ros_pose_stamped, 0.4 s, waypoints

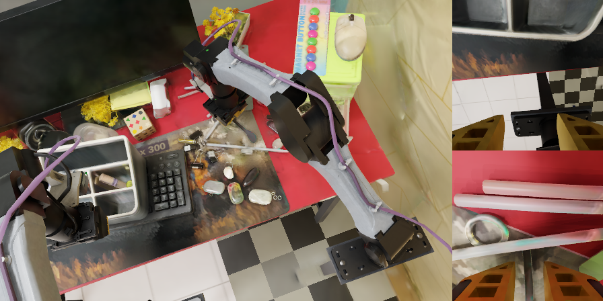R 423 -53 15, -6 -2 -100, 42 -91 -1, 17. L 203 288 199, -1 0 -100, -9 -100 0, 36. Camera 0 3 865, 37 -2 -93, -32 -94 -11
right_pose: {position: {x: 0.4234, y: -0.0534, z: 0.0149}, orientation: {x: 0.976, y: 0.215, z: -0.030, w: 0.003}}
right_gripper: {position: 0.0173}
left_pose: {position: {x: 0.2026, y: 0.2885, z: 0.1986}, orientation: {x: -0.999, y: 0.044, z: 0.006, w: 0.001}}
left_gripper: {position: 0.0359}

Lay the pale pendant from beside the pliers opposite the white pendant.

right_pose: {position: {x: 0.3996, y: -0.0696, z: 0.0758}, orientation: {x: 0.942, y: 0.330, z: -0.055, w: 0.022}}
right_gripper: {position: 0.0314}
left_pose: {position: {x: 0.2024, y: 0.2885, z: 0.1986}, orientation: {x: -0.999, y: 0.044, z: 0.006, w: 0.001}}
left_gripper: {position: 0.0366}
